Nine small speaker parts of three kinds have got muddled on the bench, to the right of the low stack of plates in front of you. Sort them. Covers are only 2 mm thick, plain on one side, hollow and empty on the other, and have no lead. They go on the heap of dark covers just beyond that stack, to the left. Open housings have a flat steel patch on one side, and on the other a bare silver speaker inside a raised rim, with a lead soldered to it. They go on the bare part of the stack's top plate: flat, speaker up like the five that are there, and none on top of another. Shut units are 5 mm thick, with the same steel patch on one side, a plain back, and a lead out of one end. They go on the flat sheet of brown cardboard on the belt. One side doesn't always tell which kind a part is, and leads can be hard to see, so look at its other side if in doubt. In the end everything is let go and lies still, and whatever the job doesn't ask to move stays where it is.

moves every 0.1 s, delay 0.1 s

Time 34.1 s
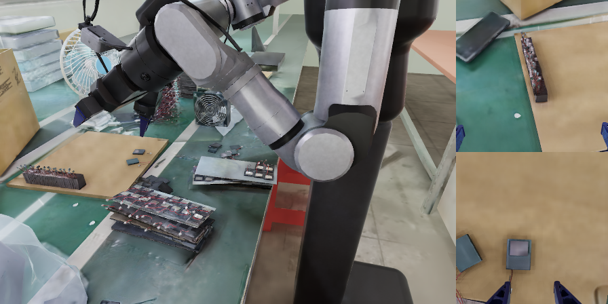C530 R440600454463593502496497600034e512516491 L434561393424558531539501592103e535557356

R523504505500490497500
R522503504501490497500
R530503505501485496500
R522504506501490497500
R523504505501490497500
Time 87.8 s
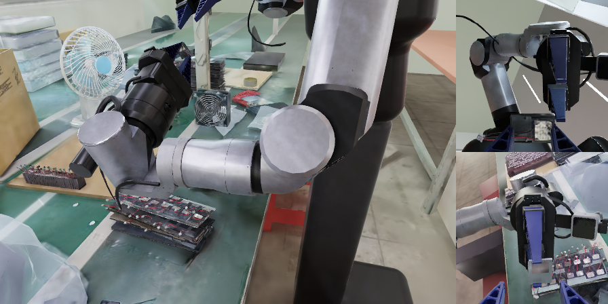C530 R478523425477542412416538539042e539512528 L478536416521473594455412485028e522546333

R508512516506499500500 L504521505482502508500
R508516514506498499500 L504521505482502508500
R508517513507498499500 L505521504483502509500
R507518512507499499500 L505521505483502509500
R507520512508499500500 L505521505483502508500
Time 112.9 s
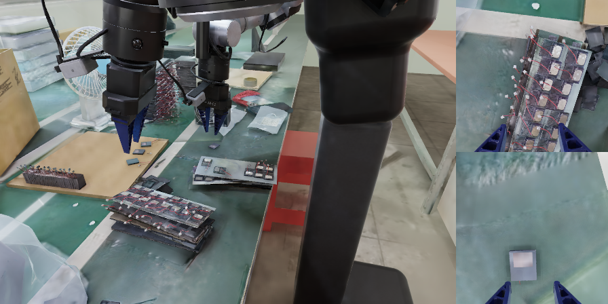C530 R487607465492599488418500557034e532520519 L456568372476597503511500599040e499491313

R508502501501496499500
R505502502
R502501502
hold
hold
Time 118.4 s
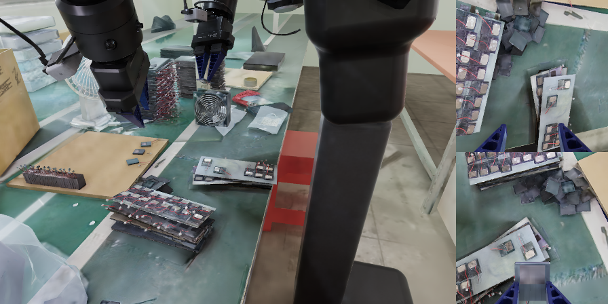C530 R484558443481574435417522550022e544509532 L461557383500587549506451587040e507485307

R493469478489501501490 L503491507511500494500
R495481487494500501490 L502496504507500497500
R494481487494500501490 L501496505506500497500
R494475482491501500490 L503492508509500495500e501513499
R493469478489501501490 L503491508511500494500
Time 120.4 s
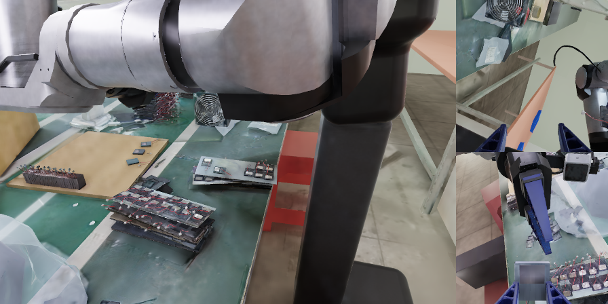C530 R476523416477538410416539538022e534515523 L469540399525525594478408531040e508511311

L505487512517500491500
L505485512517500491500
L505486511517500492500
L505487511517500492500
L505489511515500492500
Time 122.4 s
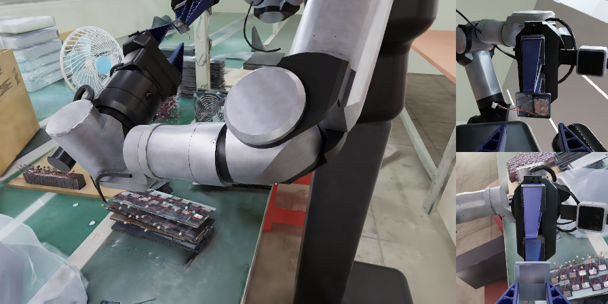C530 R476523416477538410417539538022e534515523 L474526410524463590451416478040e514538326

L503497506503499499500
L504494511505498498500
L504495509504499498500
L503496507503499498500
L503497507504498498500
L504497507504498499500e510511509
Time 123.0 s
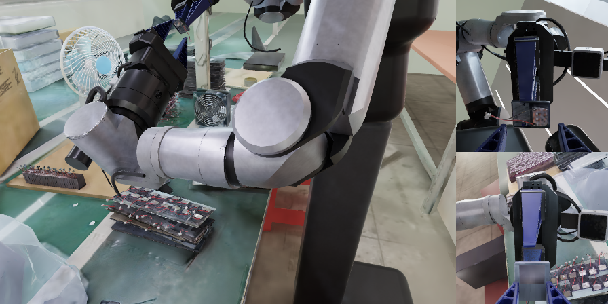C530 R476523416477538410417539538022e534515523 L476524414520456588448419471040e516540328

L502498505e508510508
L500496504
L500496505
L501496506
L501498504
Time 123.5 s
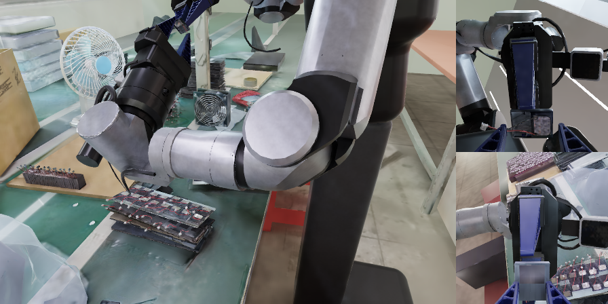C530 R476523416477538410417539538022e534515523 L476522417519454587449420469040e519543331

L501499502
L501500502
L501500501500500499495
L500500501500500499495
L500500501500500500492
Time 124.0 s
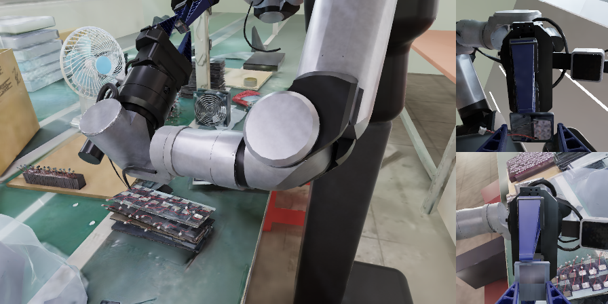C530 R476523416477538410417539538022e534515523 L477522417518454587448420469036e519543331

L500500501500500500492
L500500500500500500492
L500500500500500500492
L500500500500500500492
L500500500500500500495
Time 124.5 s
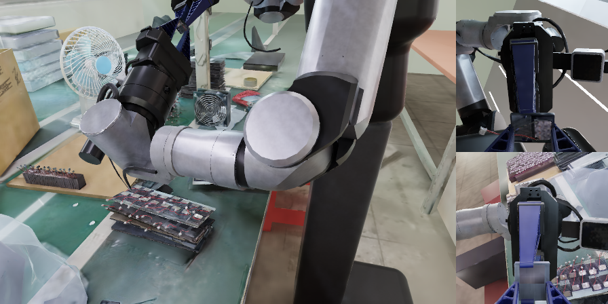C530 R476523416477538410417539538022e534515523 L477522418518454587448420469028e519543331

L500500500500500500495
L500500500500500500506
hold
hold
hold
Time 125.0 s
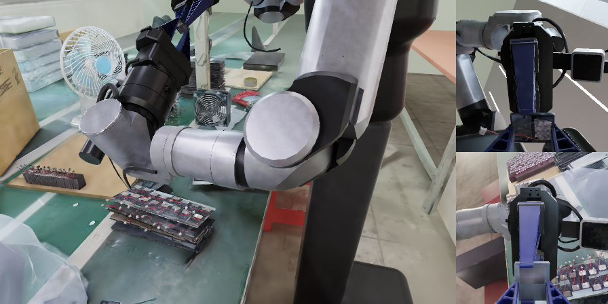C530 R476523416477538410417539538022e534515523 L477522418518454587448420469028e519543331

R500500500500500500522
R500500500500500500522
R500500500500500500515
hold
hold
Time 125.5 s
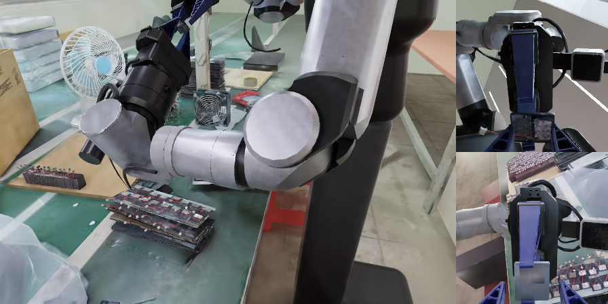C530 R476523416477538410417539538042e535515524 L477522418518454587448420469028e519543330

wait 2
R504497513 L500510493495500502500
R508495526 L501520487491501505500
R511499534503502499500 L502524489487501506500
R513504533504503499500 L505523497486501506500
R512505527504502499500 L506517500489501505500
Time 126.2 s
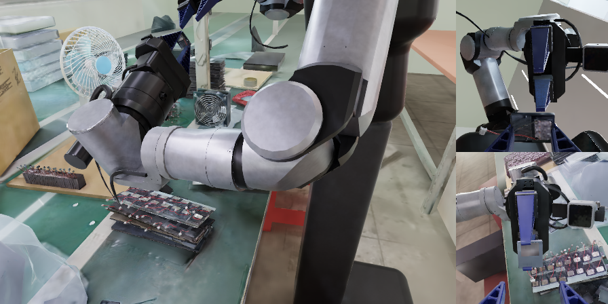C530 R480523428475541412418539541042e542513529 L478531414523471593454413484028e518539326

R513511526505502499500 L507516501489501505500
R514515527506502499500 L507518502487501506500
R513515524505502498500 L507515502488501506500
R513514524505503498500 L508515503489502505500
R515516527506503498500e527497508 L509518503487502506500
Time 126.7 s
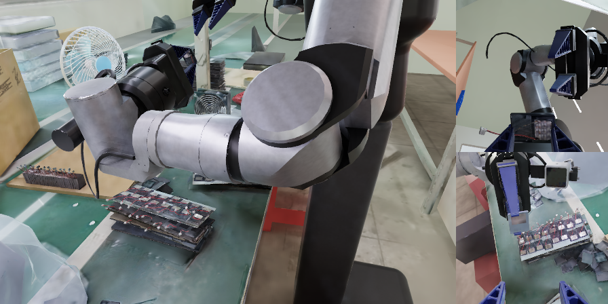C530 R486529441473549417421538548042e553510535 L481539415526493596463407503028e517534320

R514515523505502498500e523498506 L507516503488501505500
R507508512 L508517503487501506500e501491492
R503502503 L511523503484502508500e500489491
L511523503483502509500
L511524503483502508500
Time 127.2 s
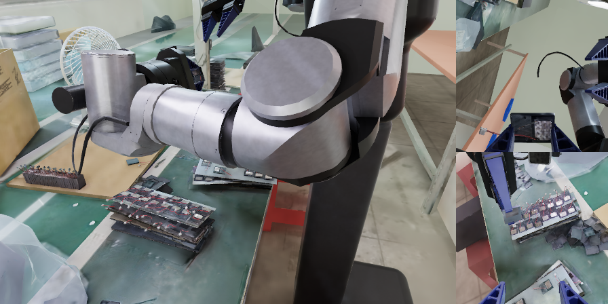C530 R489533446472553420422537551042e560509537 L485551417527523594475408530028e516527315

L512524504483503508500
L512523504482503509500
L512522504483502509500
L512522504483503509500
L513523504483503508500
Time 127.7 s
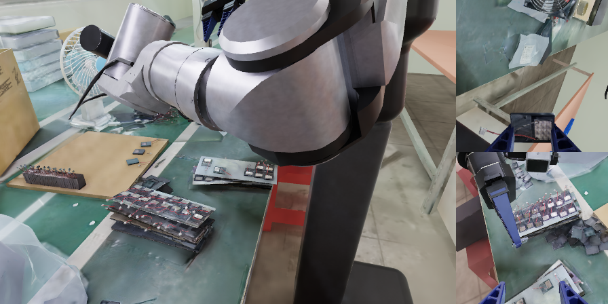C530 R489533446472553420422537551042e560509537 L490564419524555580489420559028e511519313

L512522505483503509500
L513523504483503508500
L512522505483503508500
L513523504483503508500
L513522505483504509500e481515527
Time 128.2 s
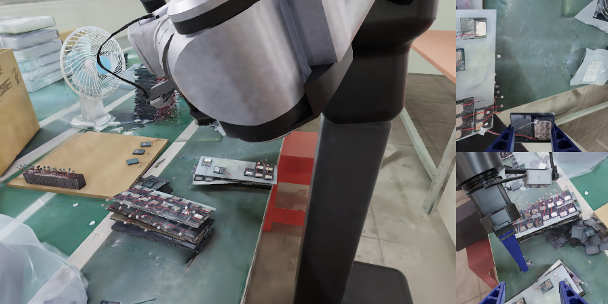C530 R489533446472553420422537551042e560509537 L495577420515581557501442582028e502518320

L513522504483503508500e481519533
L512521505483503508500
L512524504483503508500
L512525505483503508500
L511530503483503508500
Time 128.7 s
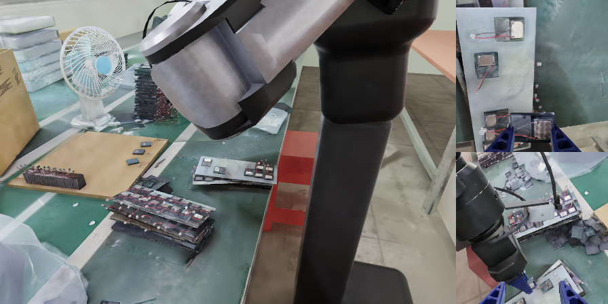C530 R489533446472553420422537551042e560509537 L500589422504596528510472595028e493526337

L509533503484503508500
L507524500489501504500
L504524499493501502500
L500531499494500503500
L502527499496500501500
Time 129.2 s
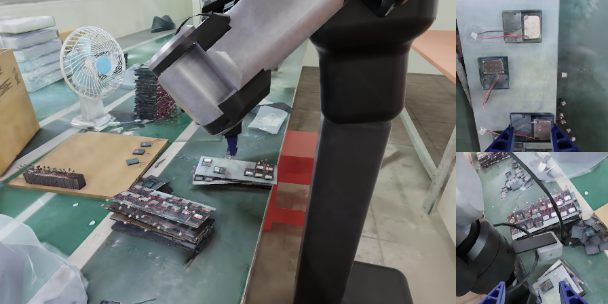C530 R489533446472553420422537551042e560509537 L503603424495599511515490598028e491532352

L502518498
L499510498e498497500
L501507499e497496500
L498503499500500500514
L498502498500500500513
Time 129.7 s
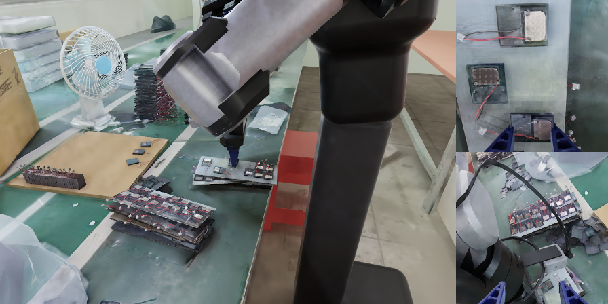C530 R489533446472553420422537551042e560509537 L503608424496599510514491599032e492533354

L498500498499500500508
L499498499
L497487499
L496476499
L491468499501500501509
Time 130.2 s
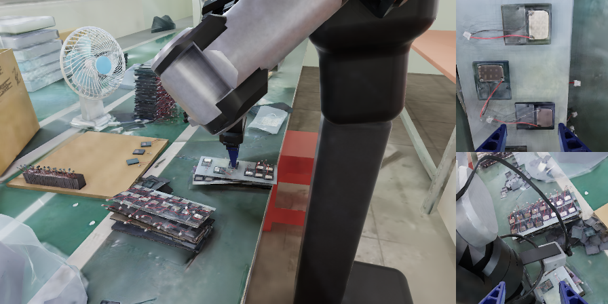C530 R489533446472553420422537551042e560509537 L503604423496600509514492599040e490531354

L490468498501500501509
L489471498501500501505e485478498
L493480499e486479500
L492484499500500501507
L495487498499500500507
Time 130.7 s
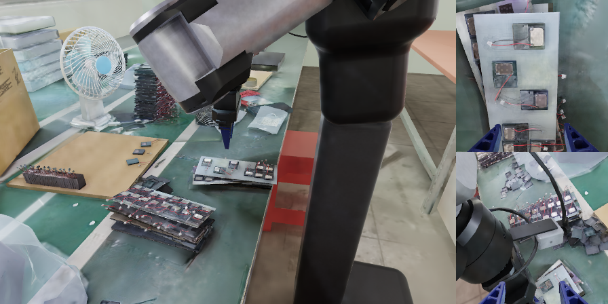C530 R489533446472553420422537551042e560509537 L499592422496599509515491599051e485523353

L493487498
L495489498e492483498
L496491498e491482498
L496493499
L497494499
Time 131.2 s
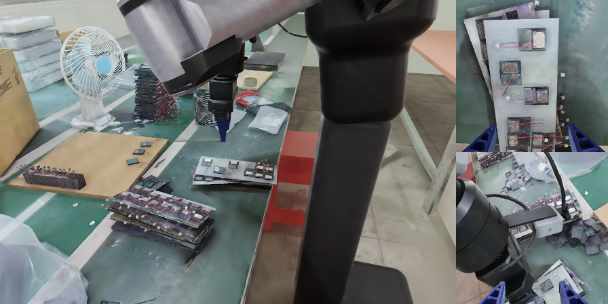C530 R489533446472553420422537551042e560509537 L497586421496600509514492599055e482517353

L497493499
L496493498
L497494499e495486498
L498497499e495488499
L498499499
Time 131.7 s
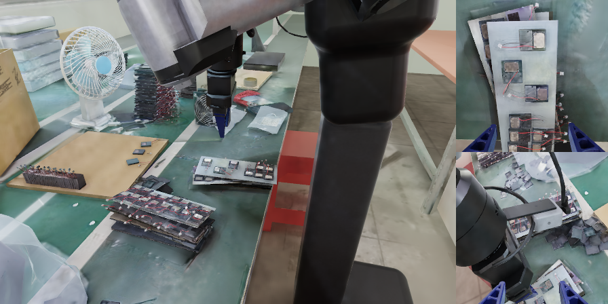C530 R489533446472553420422537551042e560509537 L496584421496599509514492599055e480514353

hold
hold
hold
hold
hold
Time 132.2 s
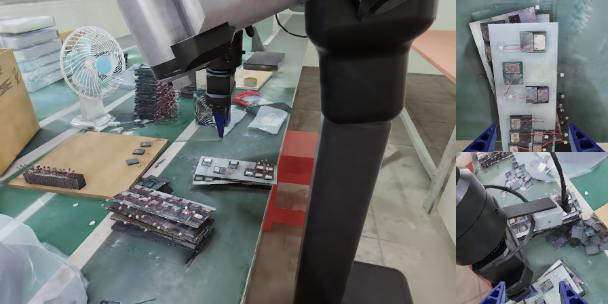C530 R489533446472553420422537551042e560509537 L496584421496599509514492599055e480513353

hold
hold
hold
hold
hold
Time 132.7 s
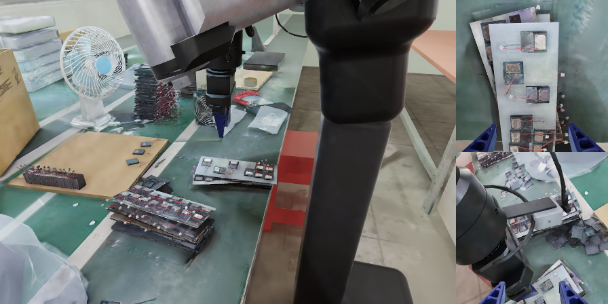C530 R489533446472553420422537551042e560509537 L496584421496600509514492599055e480513353

hold
hold
hold
hold
hold
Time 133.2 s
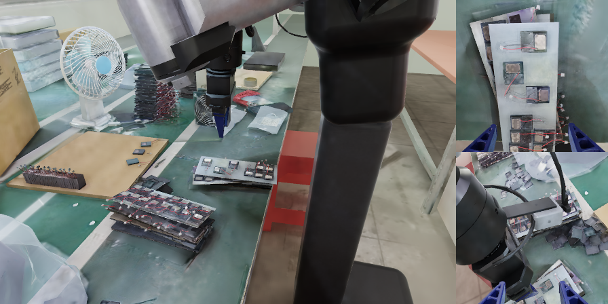C530 R489533446472553420422537551042e560509537 L496584421496600509514492599055e480513353

done
